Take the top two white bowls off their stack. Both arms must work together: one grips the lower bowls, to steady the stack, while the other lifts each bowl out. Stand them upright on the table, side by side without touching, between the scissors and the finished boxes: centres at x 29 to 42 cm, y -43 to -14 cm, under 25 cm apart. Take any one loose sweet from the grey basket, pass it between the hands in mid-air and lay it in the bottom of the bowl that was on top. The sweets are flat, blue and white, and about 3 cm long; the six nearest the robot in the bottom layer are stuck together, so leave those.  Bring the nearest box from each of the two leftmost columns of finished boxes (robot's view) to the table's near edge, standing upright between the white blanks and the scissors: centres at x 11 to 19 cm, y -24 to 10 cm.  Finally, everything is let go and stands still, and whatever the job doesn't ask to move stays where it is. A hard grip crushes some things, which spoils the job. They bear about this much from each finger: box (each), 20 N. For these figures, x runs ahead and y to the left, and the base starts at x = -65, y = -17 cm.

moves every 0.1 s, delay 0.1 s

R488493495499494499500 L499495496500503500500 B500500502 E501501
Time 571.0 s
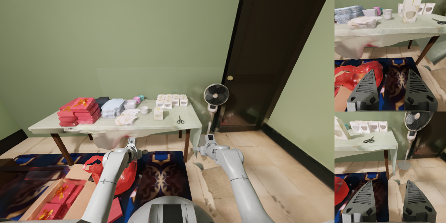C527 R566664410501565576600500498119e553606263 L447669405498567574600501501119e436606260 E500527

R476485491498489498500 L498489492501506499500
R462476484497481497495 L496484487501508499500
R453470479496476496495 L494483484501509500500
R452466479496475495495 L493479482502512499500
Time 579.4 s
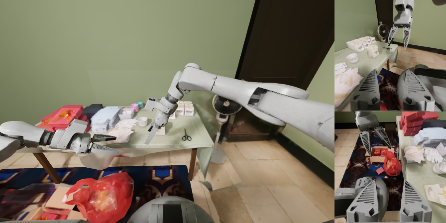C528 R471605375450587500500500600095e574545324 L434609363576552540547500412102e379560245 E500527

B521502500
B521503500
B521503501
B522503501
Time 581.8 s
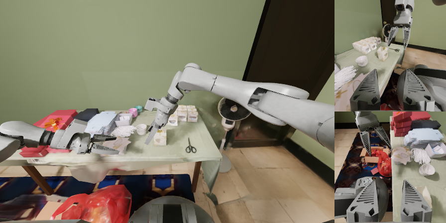C527 R469602375450587500500500600095e572541325 L432606363576552540547500412102e378556245 E500527

B522503500
B522503501
B521503501
B521503500
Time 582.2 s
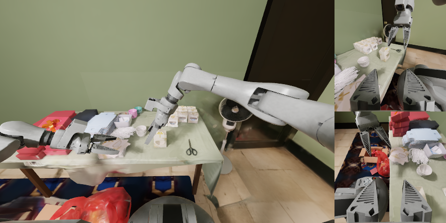C528 R470601375450587500501500600095e573541324 L433605363576552539546500411102e377556246 E500527

B521503500
B522503501
B522503501
B522503500
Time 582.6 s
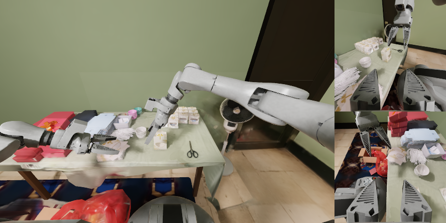C528 R471604374450587499500500600095e574543324 L434608362576552540547500412102e380558244 E500527

B522503500
B521503501
B521502501
B521502501
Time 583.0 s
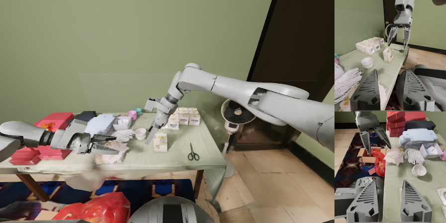C528 R469601373450587500500500600095e572540323 L432605361576552540547500412102e377555243 E500527

B522502500
B522503500
B522503501
B522503500
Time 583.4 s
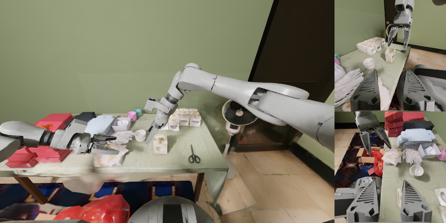C527 R469601378450587500501500600095e572541327 L432606366576552539546500411102e377556248 E500527

B522503500
B521503501
B521503501
B521503500
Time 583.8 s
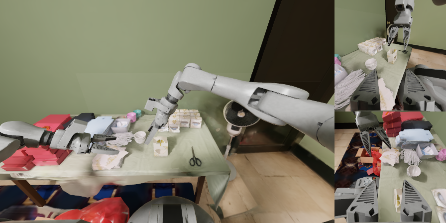C528 R472603377450587500501500600095e575543326 L435607365576552539546500411102e379558247 E500527

B521503500
B522502501
B522502501
B522502501
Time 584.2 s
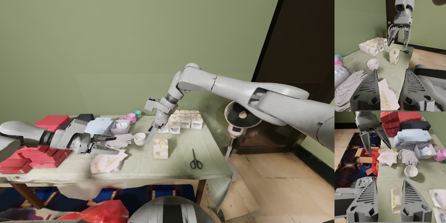C528 R471604377450587500500500600095e575543327 L434608365576552540547500412102e380558247 E500527

B522503500
B522503500
B522503500
B521503501
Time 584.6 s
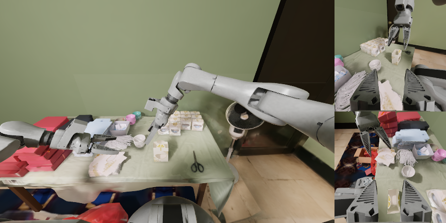C527 R473602376450587500501500600095e576541325 L437606364576552539546500411102e381556246 E500527

B521503501
B521503501
B521503500
B522503500
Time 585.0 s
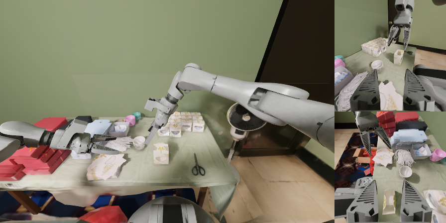C528 R473605375450587499499500600095e577545326 L436609363576552540547500412102e383560244 E500527

B522503501
B522502500
B522502500
B522502501
